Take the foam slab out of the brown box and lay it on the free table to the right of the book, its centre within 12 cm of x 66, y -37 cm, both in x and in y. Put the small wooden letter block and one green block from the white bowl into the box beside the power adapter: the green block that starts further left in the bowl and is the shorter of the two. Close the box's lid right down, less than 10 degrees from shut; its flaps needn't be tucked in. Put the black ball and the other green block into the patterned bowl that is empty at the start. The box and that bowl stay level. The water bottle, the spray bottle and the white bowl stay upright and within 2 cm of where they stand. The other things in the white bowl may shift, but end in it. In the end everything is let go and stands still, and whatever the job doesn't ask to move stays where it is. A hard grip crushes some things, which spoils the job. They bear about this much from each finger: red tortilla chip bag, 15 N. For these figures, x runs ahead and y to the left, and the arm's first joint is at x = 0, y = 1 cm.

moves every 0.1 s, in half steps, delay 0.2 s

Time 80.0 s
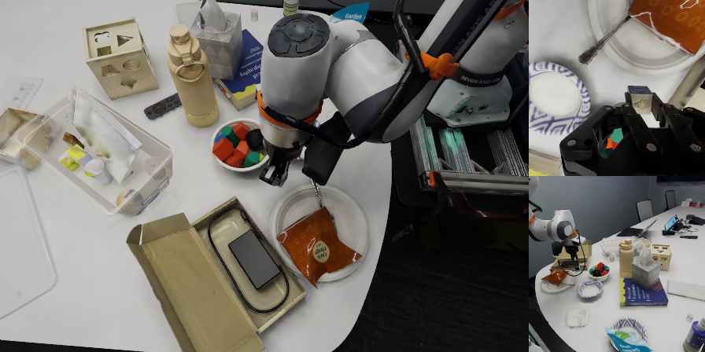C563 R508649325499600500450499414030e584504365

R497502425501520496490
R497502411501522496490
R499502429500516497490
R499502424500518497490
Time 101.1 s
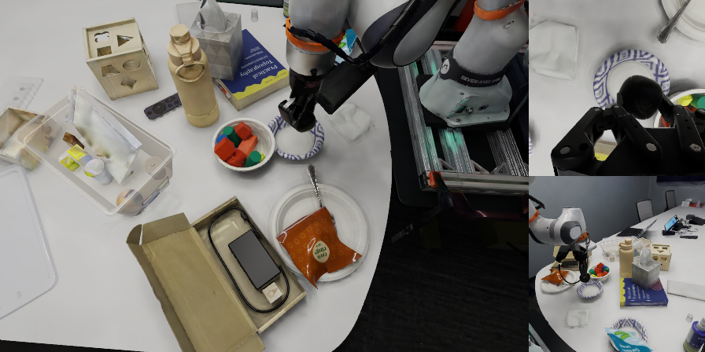C563 R521643361503600502431503428051e598495383

R506492500496500504490
R508494500496500504490
R507494501
R506494500
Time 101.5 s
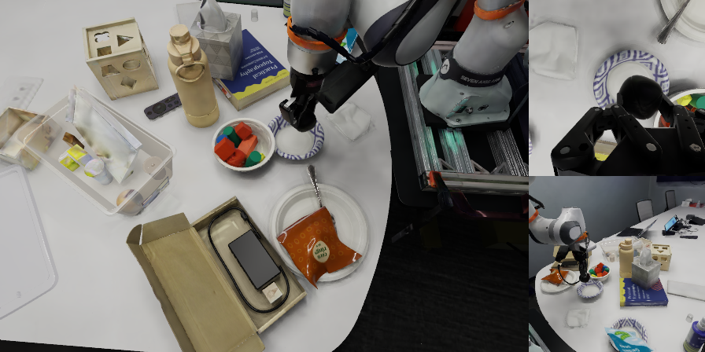C563 R521643361502600502431503428051e599495383

R503496500
hold
hold
hold
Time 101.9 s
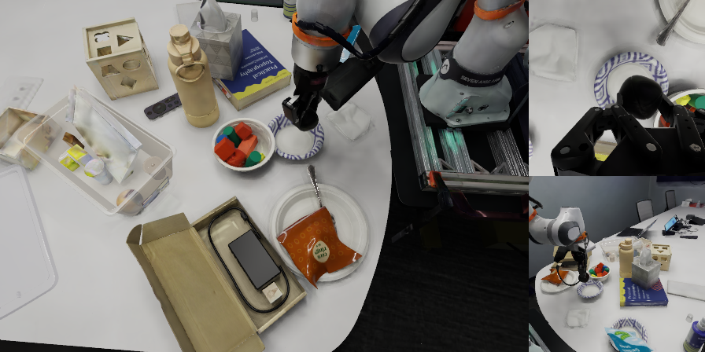C563 R522642361501600500430500428051e600494385

hold
hold
hold
hold
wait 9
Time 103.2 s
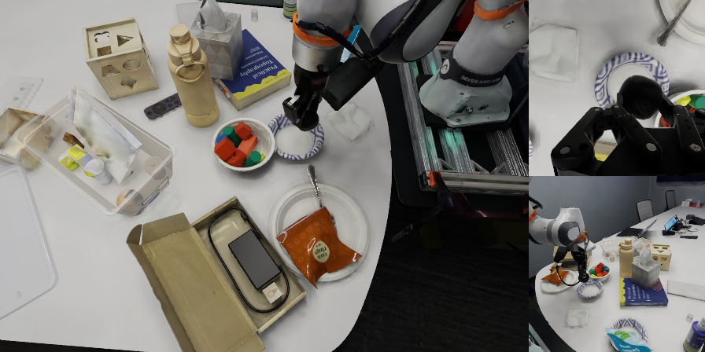C563 R522642361501600500431500428051e600494385

hold
hold
hold
hold
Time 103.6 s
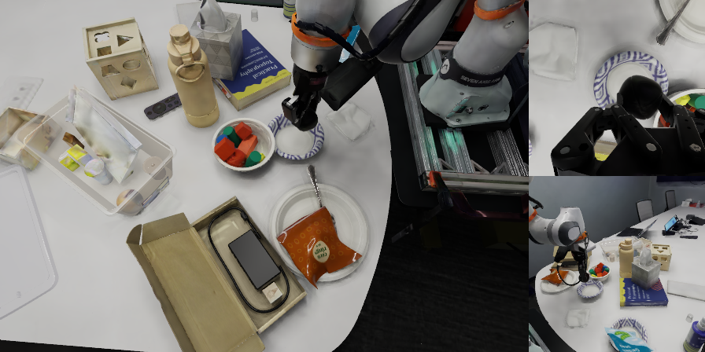C563 R522642361500600500431500428051e600494384

R503530500
R504560501
R506566503
R508576500
R508576494
R505566491
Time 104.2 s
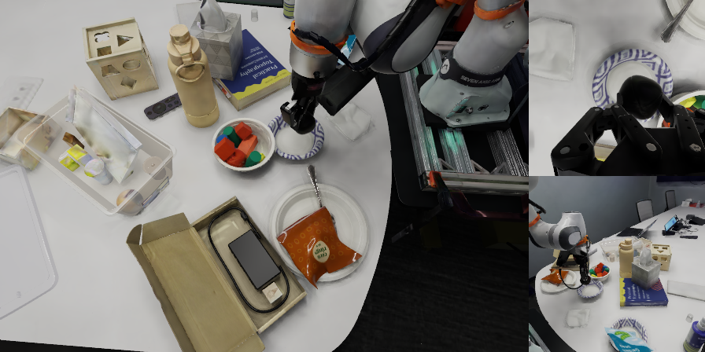C563 R521648362500600500431500428051e595496381

R502560491
R500548494
R498538496
R498528496
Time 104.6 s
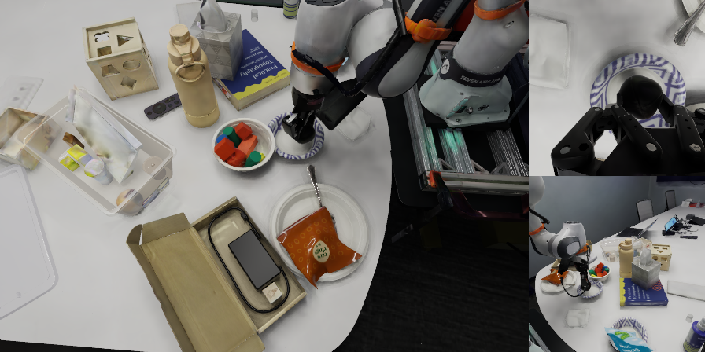C563 R523658362500600501431501427051e588500374

R498522496
R498518493
R500514494
R501510493
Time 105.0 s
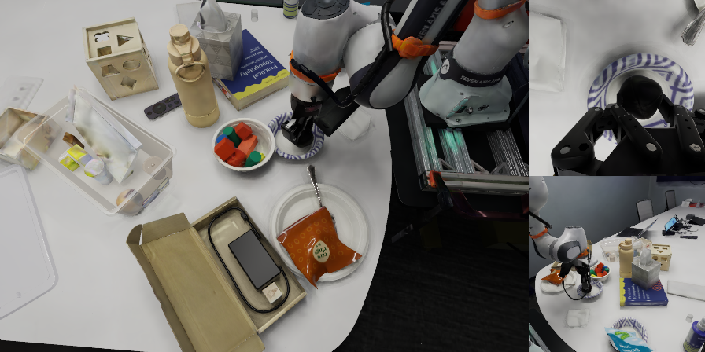C563 R522662362501600501431501427051e584502371

R501506493
R501504493497504500516
R501502493497504500516
R503500494497502500516
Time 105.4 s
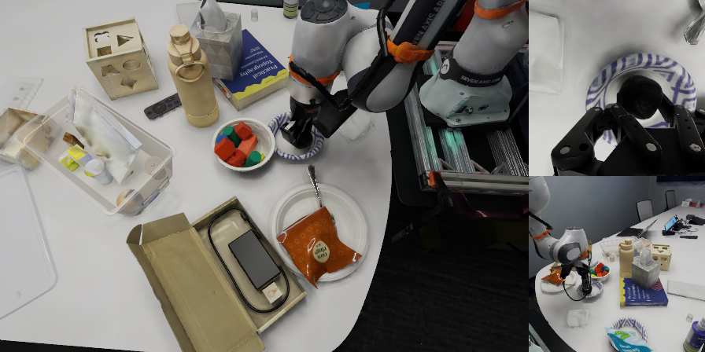C563 R522663362501600501431501427051e583503371

R503500497499502501511
hold
hold
R504500501
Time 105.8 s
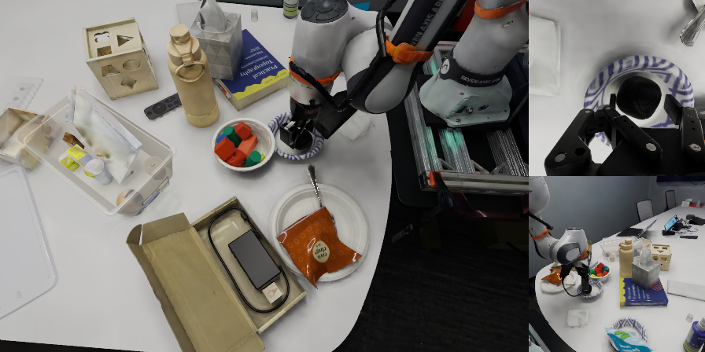C563 R522663361500600500430500428067e582503371

R504500501
R504500501
R504500501
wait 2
R501474499
R500450500
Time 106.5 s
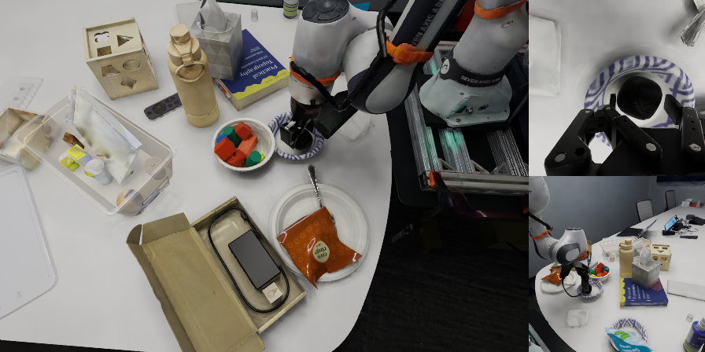C563 R522664362500600500430500428067e582503371

R501416499
R507390498
R514390496
R520400496
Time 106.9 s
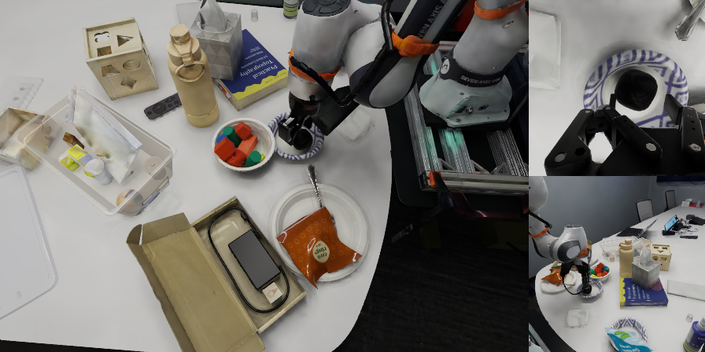C563 R520659362498600501431500428067e586501373

R523430499498502496500
R523458502
R521480503503502494500
R517490505503502494500
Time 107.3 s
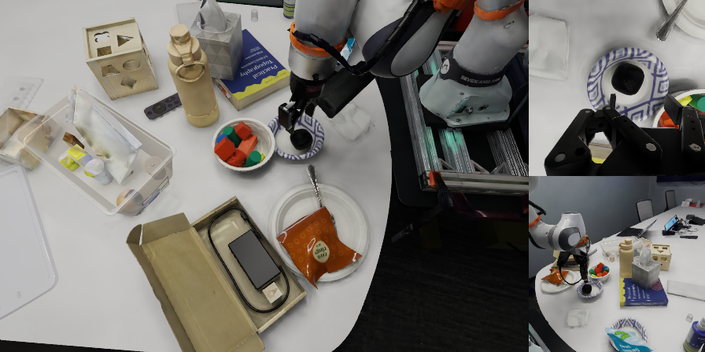C563 R520647361497600499431498428067e596496381

R514494505503502494500
R509492502
R504492501
R500492500
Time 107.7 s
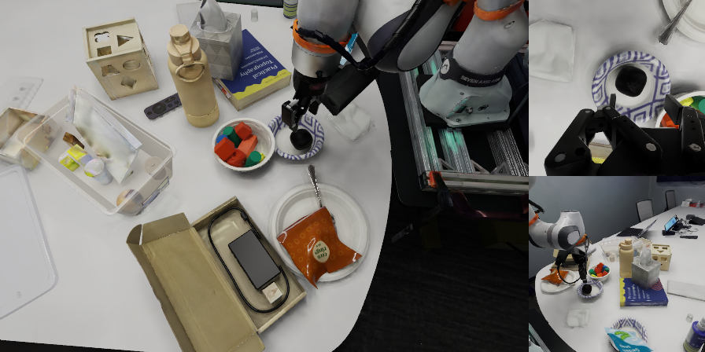C563 R522646361499600500431500428067e598495383

R500496500
hold
hold
hold
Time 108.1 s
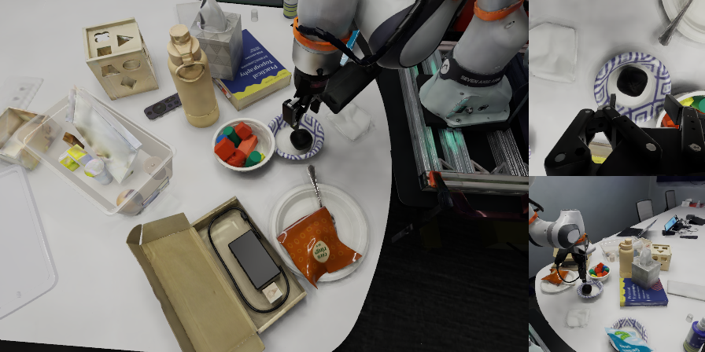C563 R522644362500600500430500428067e599495383

hold
R474500484500502506495
R447498469501502511495
R447500469501502511500
R428502460501502514491
R417508455501502517491
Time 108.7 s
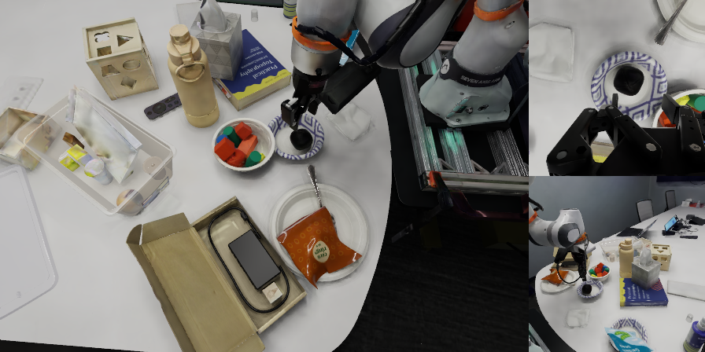C563 R520643360499600500430499429062e599495383

R407510449501504520493
R405512447501504520493
R411514450501504517492
R421514456502502515494
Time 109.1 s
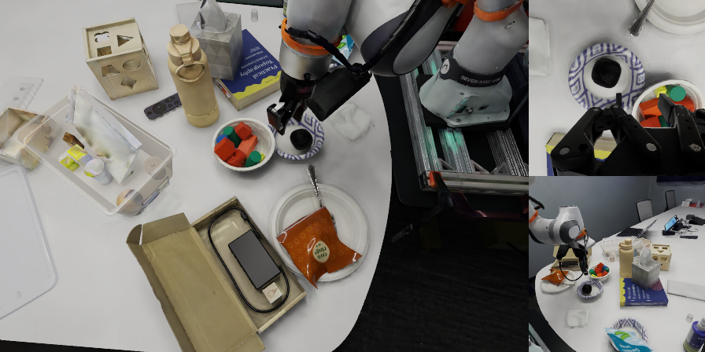C563 R511641354491600499429493430052e596496380

R430514461501502514500
R440514468501502511500
R452514476500502508500
R461520481500502508500
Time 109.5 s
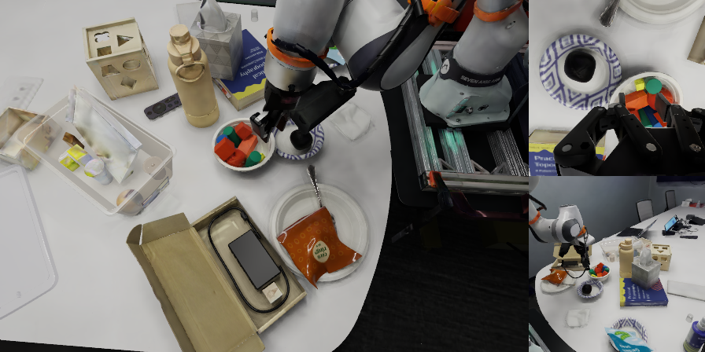C563 R503641349486599500429490430045e592498375

R467524483499500507500
R469528483499500507500
R471530485
R471532485
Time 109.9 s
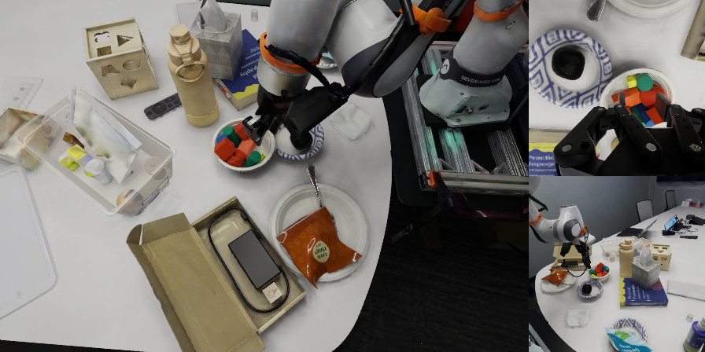C563 R499642347483599500429488431045e590499372

R469532486
R472526489
R475522491
R478518494
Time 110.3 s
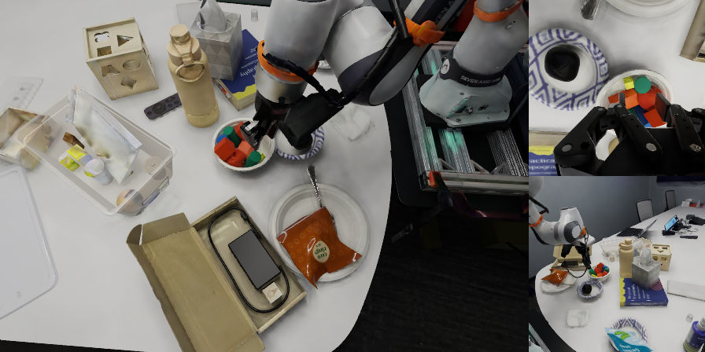C563 R498644346483598501429488431045e588501371

R481514494
R481514494
R486514495
R489510498
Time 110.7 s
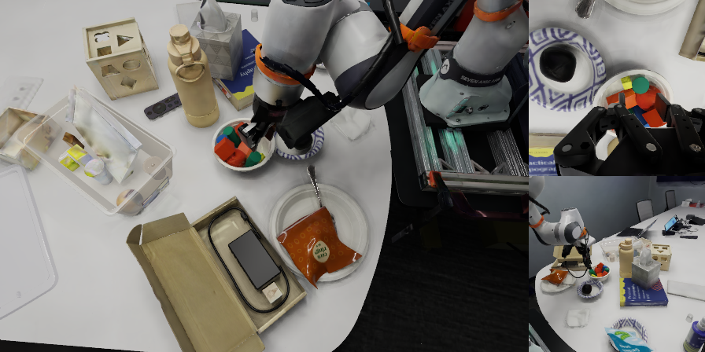C563 R496645346482598501428487431045e586502369

R493506499
hold
hold
R503496500
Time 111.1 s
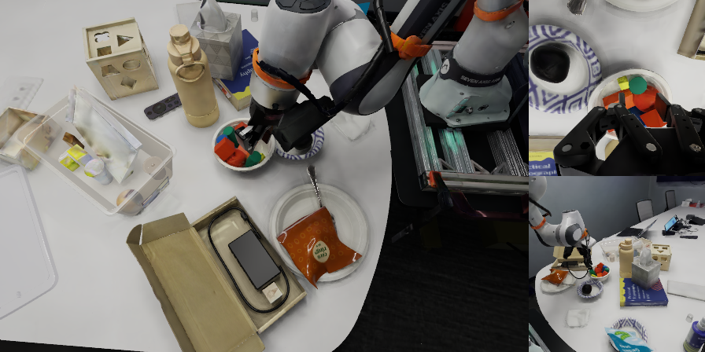C563 R494647345481598500429486431045e585503368

R503496500
R504496501
R504496501
R504496501
R504496501
R504496501
R504496501
R504496501
R504498501
R504498501
R506500503
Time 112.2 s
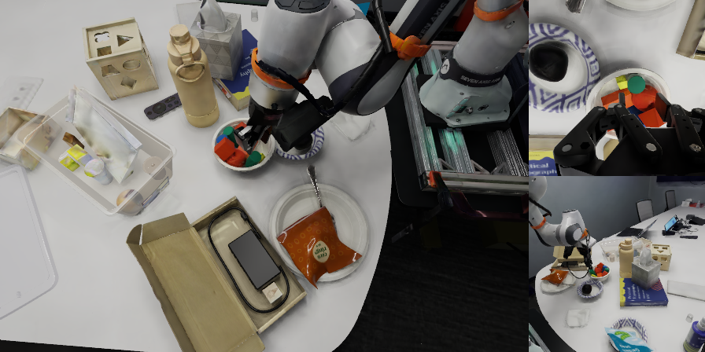C563 R494647345481598500429486431045e584503368

R506500503
R504500501
hold
hold
hold
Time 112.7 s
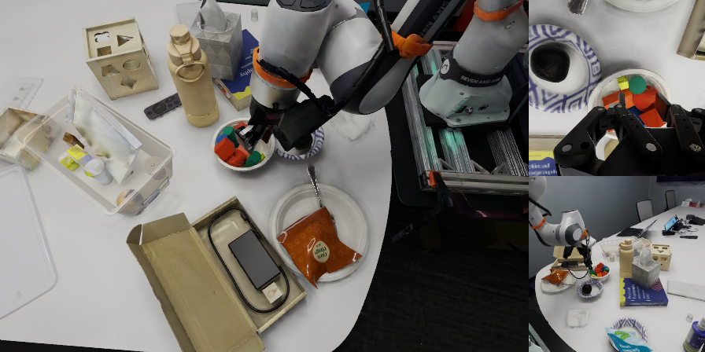C563 R495647345481598500429486431045e585503368

hold
R494514497501508501500
R490530493500516500500
R487540494500516500500
R484548494501514501500
R480548493500510503500
R478544491500506503500
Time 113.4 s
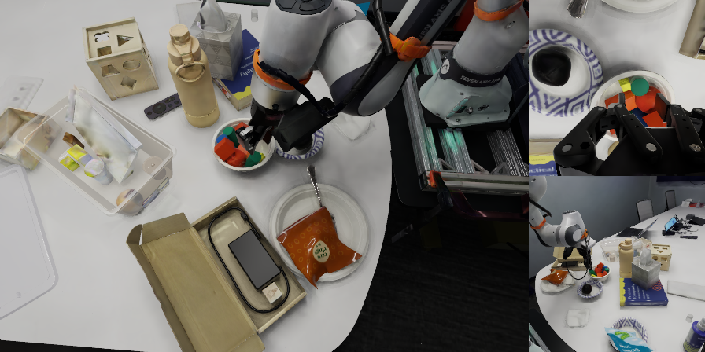C563 R495648346482598500426486434045e584503368

R478540488500506503500
R477534490
R475530491
R477528493
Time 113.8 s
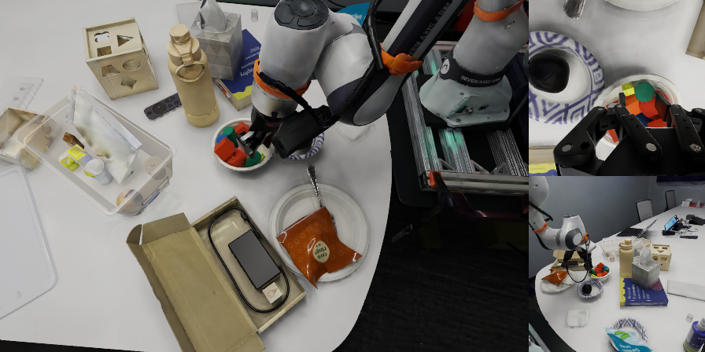C563 R495652346482598501425487435045e582505365

R477526493
R478524494
R480520493
R480518493
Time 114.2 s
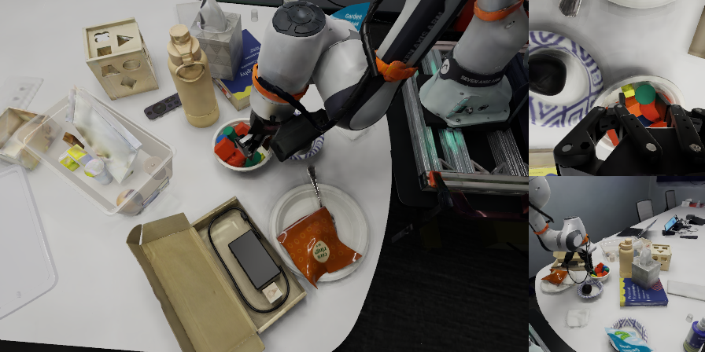C563 R495655346482598501425487435045e580507364

R481516491500502503460
R481514491500502503460
R483514492500502503460
R485514492499502501468
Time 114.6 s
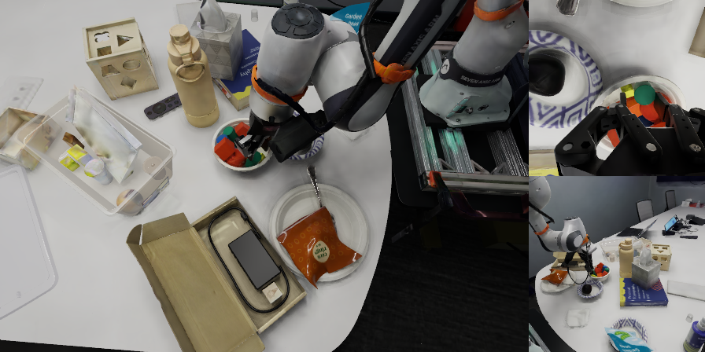C563 R494655346482598501425487435042e579507364

R490512496499502501477
R494508497499502501487
hold
hold
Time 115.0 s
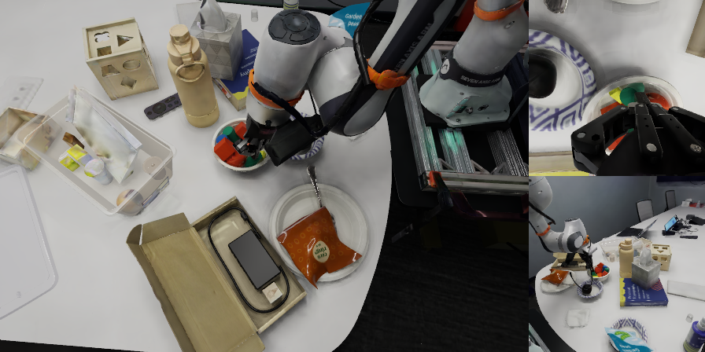C563 R492657345481598501425486436001e578509363

R504500501
R504500501
R504500501
R504500501
R504500501
R504500501
R510482498
R515466498
R522450496
R527434497
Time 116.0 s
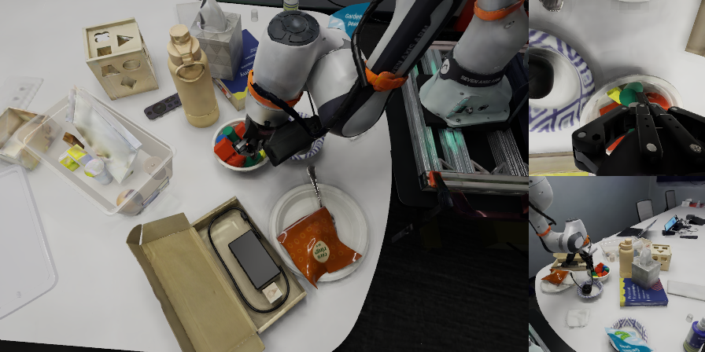C563 R492657344480598501424485436000e578509363

R531410498
R533392502
R531392504
R530398505
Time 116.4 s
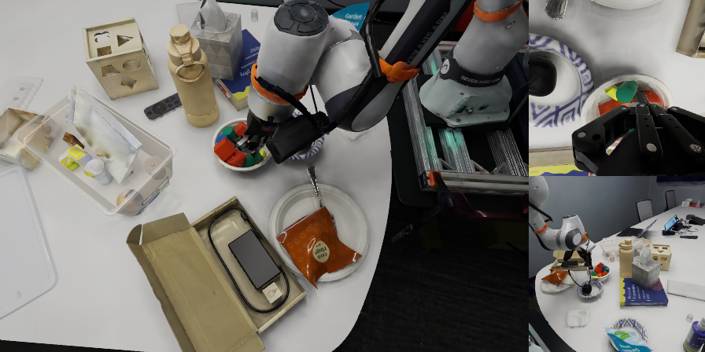C563 R492652343479598501424484437000e581507363

R527428508
R526454510
R522476512
R519488509504498496500
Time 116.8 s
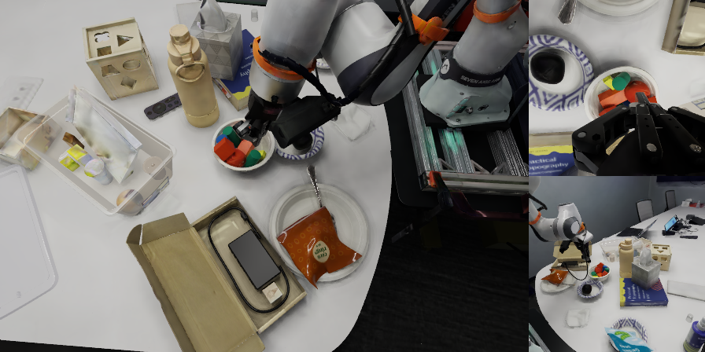C563 R494639342478598500424483437000e589500370

R516490509504498496500
R515488508
R510486507
R507488504
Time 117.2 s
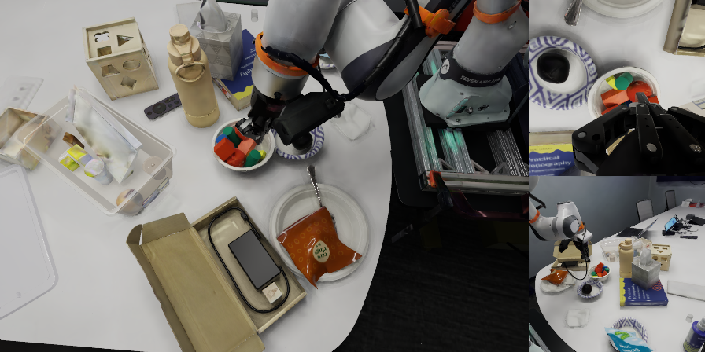C563 R495638343480598500424484436000e591499371

R506492503
R501496501
R500500500
hold
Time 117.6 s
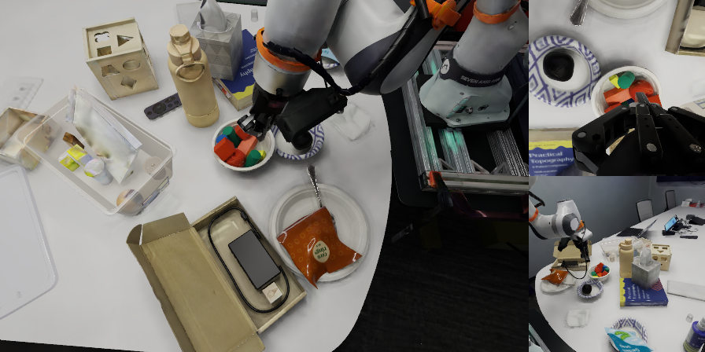C563 R496636343480598501425486436000e592498373

hold
hold
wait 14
R496508504494490500514
R495518509490480502507
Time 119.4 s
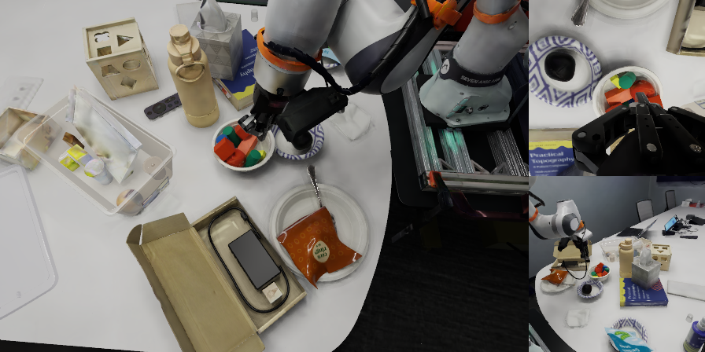C563 R497636344481598501424486436000e592498373

R492530517483466504516
R492536527479460505506
R495532530483466507508
R495532533483462507510
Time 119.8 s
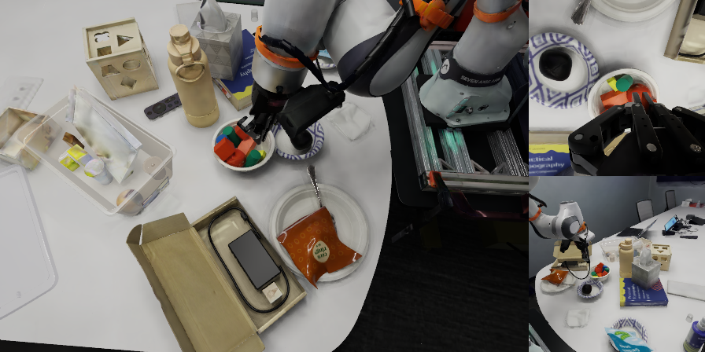C563 R496638343481598496429484432009e591499373

R495530530482460508510
R494524524485468508509
R489522525488470508510
R488518522489472509510
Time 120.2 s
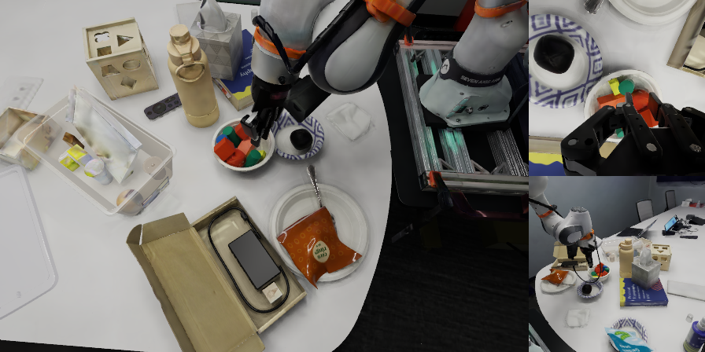C563 R496644347483597481444475421028e586501374

R491518516489474506508
R492518515488476505500
R492512512492482503500
R492512512492482503505
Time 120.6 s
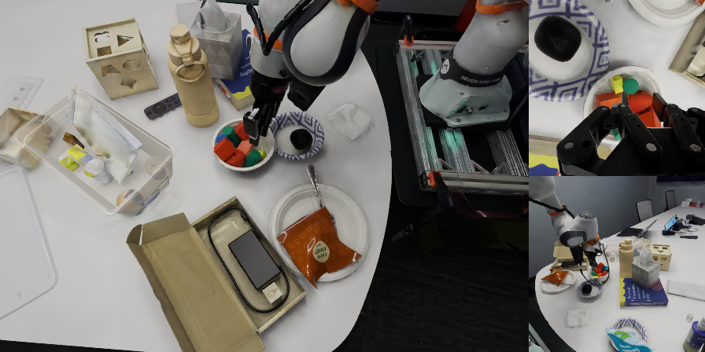C563 R495647349483595474456469416038e582502377

R493512510490482502505
R496512510489482503500
R495510512492488503500
R496506510495492503500
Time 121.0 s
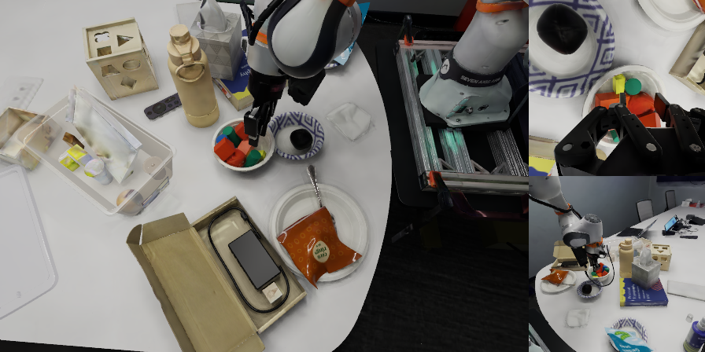C563 R495648350485594469463465414043e580503378

R497502506
hold
R499498504
R497498506
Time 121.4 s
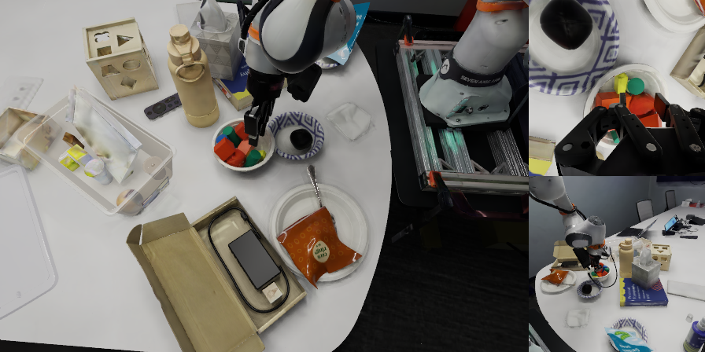C563 R494650351486593466467464413043e578504379

R499498507
R500498506
hold
hold
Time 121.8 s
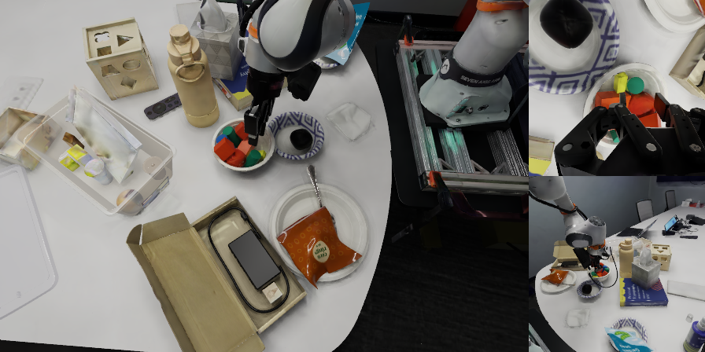C563 R494650352486593465468462413043e578504379

hold
hold
hold
hold
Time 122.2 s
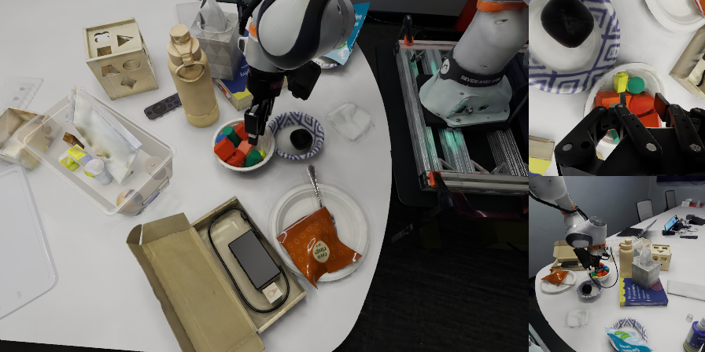C563 R494650352486593465468462413043e578504380

hold
R493502493511500494500
R484504485519498488500
R483520482518498489500
R486540480512500492500
R492554488507502495500
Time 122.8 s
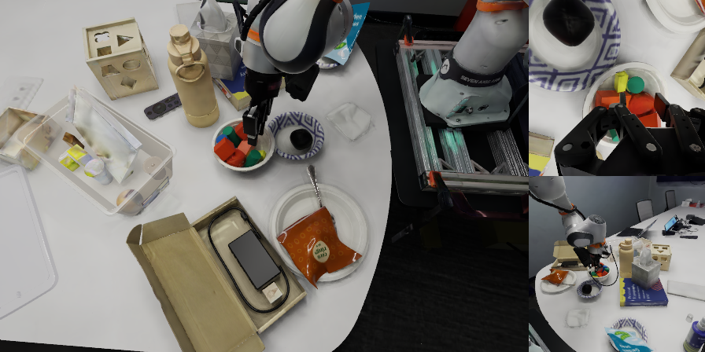C563 R493649351488594468468466411043e578504379

R493560499508504497500
R489554501507504498500
R484546497506504503500
R483536492504504504500
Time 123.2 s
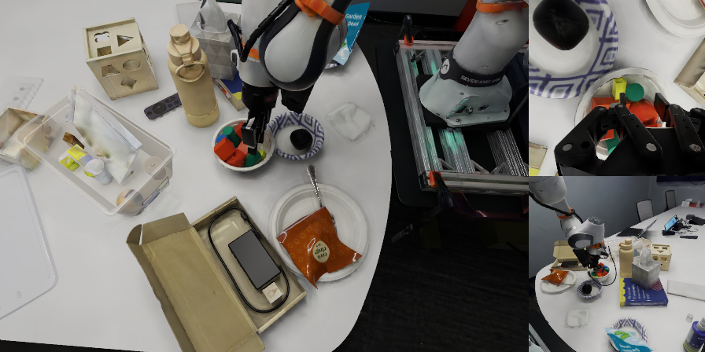C563 R494654348492595470468469410043e574507377

R483532492504502504500
R484528494
R484524497504502504500
R486522498504502504500
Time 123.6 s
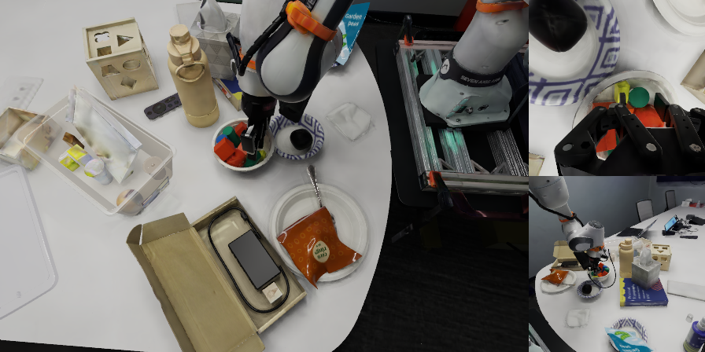C563 R493659347493595471467470410043e571509375

R487520499503500505500
R487516499503500505500
R489514501503500505500
R489512503
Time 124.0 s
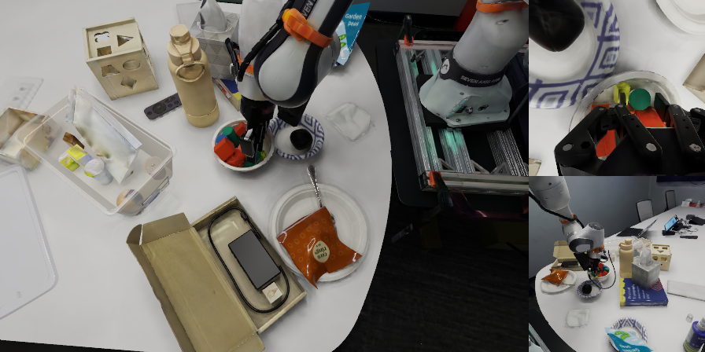C563 R493661347493595471467470410043e570511375

R488510505
R488508505504502504460
R492508503503500503460
R494506500501500501460
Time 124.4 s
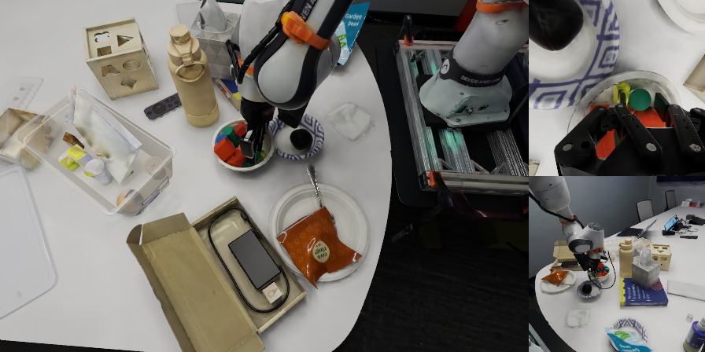C563 R492661347492595472467470410042e569511375

R497504500501500501470
R500504500501500501471
R500502500500500500471
R501502499501500499471
